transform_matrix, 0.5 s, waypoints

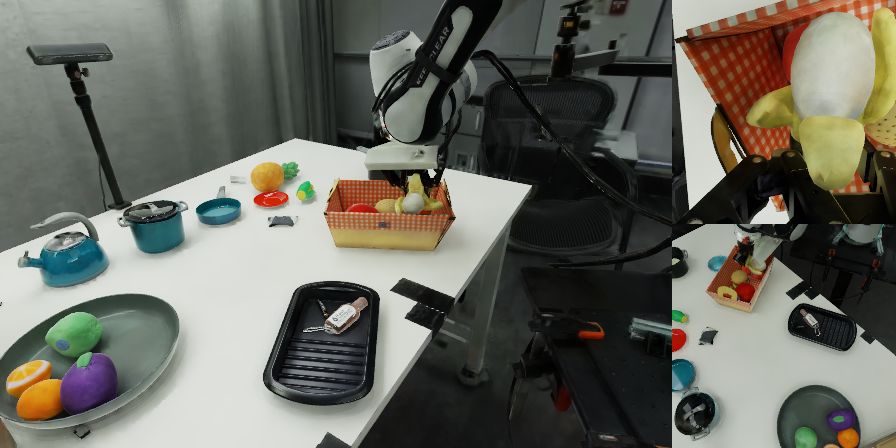R 395 -409 100, -21 -27 -94, 95 -27 -14, 41. Camera 461 407 472, 13 -87 -48, -99 -13 -3
matrix: 0.221 0.952 -0.211 0.395 0.924 -0.273 -0.267 -0.409 -0.312 -0.136 -0.940 0.100; gripper: 0.041

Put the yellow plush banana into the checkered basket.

matrix: 0.221 0.957 -0.187 0.406 0.915 -0.270 -0.301 -0.423 -0.339 -0.104 -0.935 0.095; gripper: 0.001
